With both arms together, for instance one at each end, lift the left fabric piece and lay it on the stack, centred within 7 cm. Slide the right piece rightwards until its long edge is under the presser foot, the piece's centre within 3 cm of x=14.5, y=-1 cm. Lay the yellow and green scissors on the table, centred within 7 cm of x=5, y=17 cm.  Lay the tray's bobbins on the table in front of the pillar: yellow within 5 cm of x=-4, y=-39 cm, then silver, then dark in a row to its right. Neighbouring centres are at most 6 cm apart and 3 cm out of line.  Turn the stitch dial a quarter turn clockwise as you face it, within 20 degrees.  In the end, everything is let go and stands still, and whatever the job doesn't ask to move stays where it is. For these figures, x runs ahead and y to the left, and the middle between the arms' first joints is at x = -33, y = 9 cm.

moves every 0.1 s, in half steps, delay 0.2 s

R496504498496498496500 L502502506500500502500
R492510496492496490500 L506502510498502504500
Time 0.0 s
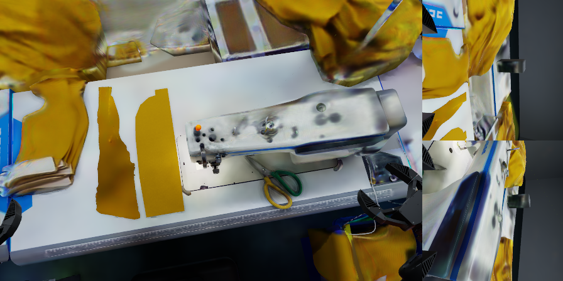C573 R591690284438527574577502564095e571703184 L374690275511525596599499489095e400713152

R478522491481488477493e538454462 L511504519496504508500e454486496
R469530486473482469493e552432452 L513506527495504512500e442482497
R461540480464478458487 L520512535491508516492
R457544480460476454490 L524512545491508518492
R453540480460474454487 L529512557491510524488
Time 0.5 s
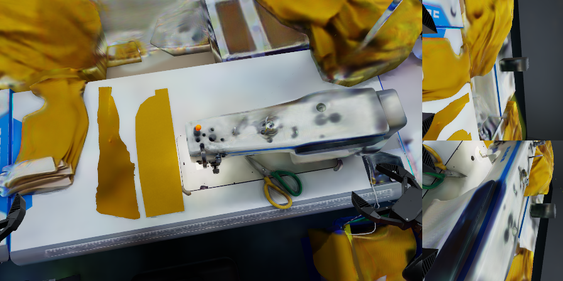C573 R587695282439548563571498570089e578694178 L376692280511529595599506487094e391711154

R453538480462476456491e562398499 L535516564487512525491e405476569
R459530482468480462490e556402507 L539516568487514527489
R467526482471482469493 L537514570487514527492
R455528484485480479493 L537514570487512527489
R435532481495474486495 L535512572489512529492
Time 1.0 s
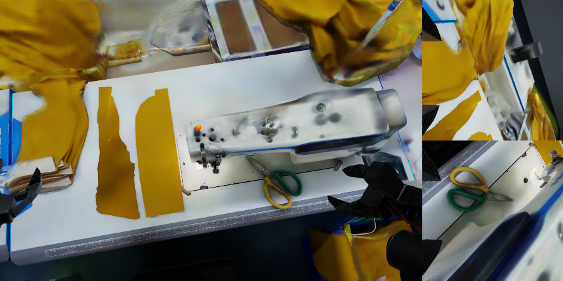C573 R577704278455584531555499583073e592673178 L384696295511542590594525477079e370705170

R407540473497466488492e510476502 L537512572489514529489
R385540472497460486494e515470517 L535514570487512529492
R373540468495456484491 L533512570487512529489
R369538468497456484493 L533510572489512529492e479432609
R369536468497456486491 L531514572489512529488
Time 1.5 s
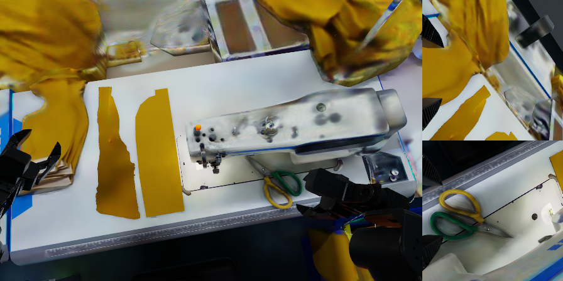C573 R552713272463592513527497596063e597664186 L393701314508556582580545461064e358693200

R369536468495456486493 L529516569487512529492
R369534470497456486491 L529520567487512529488
R371530472497454484493 L531520570487512529492
R375526476497460484491 L529526567486512531488
R380524488501466482494e374342734 L529528567486512531492
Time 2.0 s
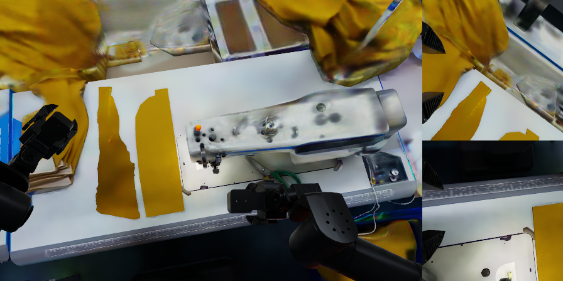C573 R518722264472596498488499599051e596650219 L401707331500567574562558447048e359677225

R364522493501488488492e339396712 L527534563483516525491
R348522489500508496494e325456678 L523536561479520521495
R342520490500518500493e325490642 L515538561479520521493
R338518492500520500495e322502611 L515540561479520521495
R346514498500520500493e334504576 L511540553481518519494
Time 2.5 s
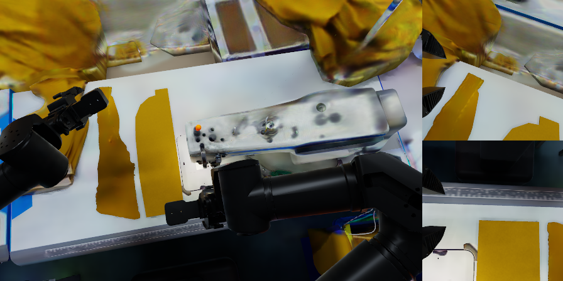C573 R492727262480598496482500598042e572628260 L409716345497577563541559430038e368664242

R362512501500520500494 L508538546483516517500
R368512504500520500493 L506536538485514513495
R372512502500520500495 L506530534487512511500
R392510503502518500494 L503524526490508510500
R412508504502514502500 L503518522494506508500
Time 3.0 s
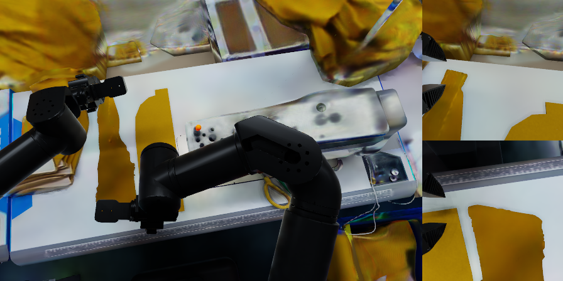C573 R451730261480598500502501600032e531629277 L414727358495587550519550415030e383657253

R442506503500510502500 L499512514496504506500
R464504502500506500500 L500508508
R482502501e488518501 L498504506
R492502500e498516504
hold
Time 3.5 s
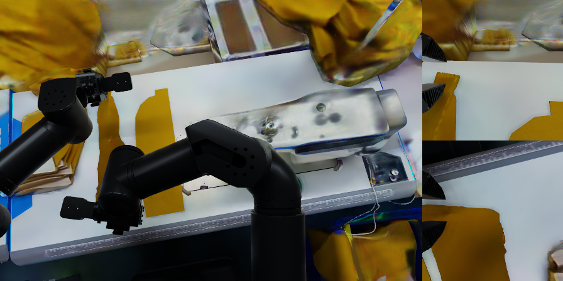C573 R438732261480598503510499600028e516630277 L414730361493588547515547413029e390657256

hold
hold
R498504500 L500506502
R494512500 L500512504
R492516500 L500516506498502502500
R494518500e498532504 L498514506
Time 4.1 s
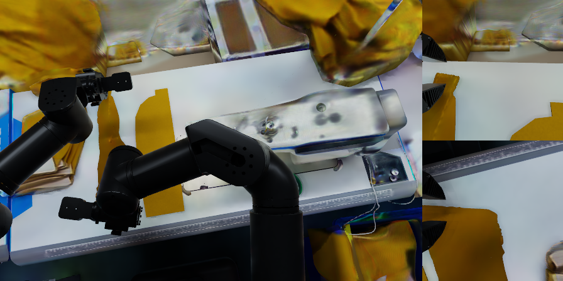C573 R437733261479598502510500599028e516633277 L414731362493588547514547413029e391657256

R494518500e500536504 L498514506
R492516498 L496514506
R494512500 L500510504
R496512498 L498508506
R496514500e500528502 L500512508
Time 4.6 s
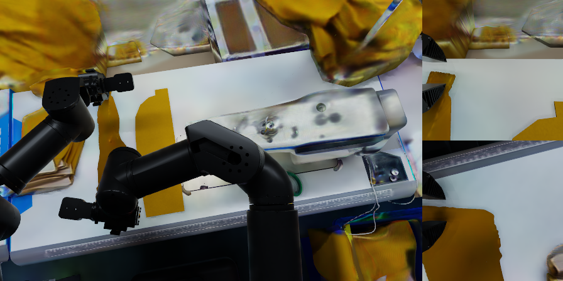C573 R435736261479598502510500599028e515638278 L414734363493589546513546412029e394659257

R496516500e500534502 L498514508
R494512498 L498512506
R498510498 L498510506
R498510498 L498512504
R498510498 L498512502
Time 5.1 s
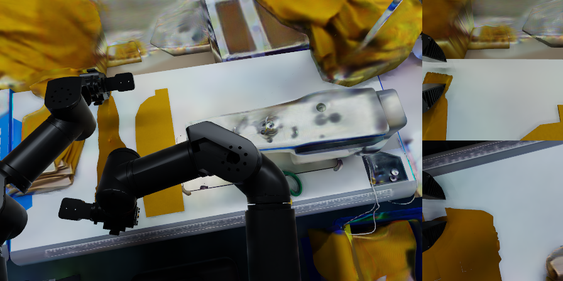C573 R434738261479598502510500599028e514643278 L414737365492588546513547413029e397660257

R502508496e504524500 L498512500
R502512496e502526500 L498510496
R500510496 L500508494
R504506496 L500508492
R504504496 L500508492
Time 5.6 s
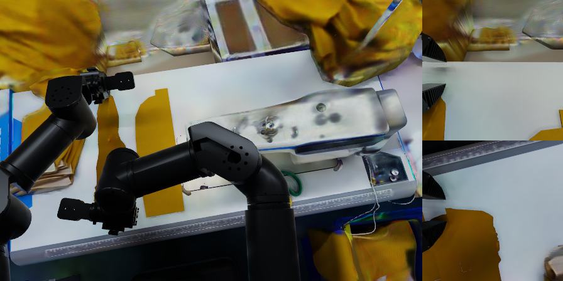C573 R433738261479598503510499599028e514645278 L414737366492588547513548413029e398661257

R504504496498498500472 L500512494498500500472
R504504496498498500472 L498514494498500500472
R506506496498498498480 L498512496498500500481
R506506494498498498492 L498502494498500500491e502510498
R506506494498498498492 L498500494498500500491
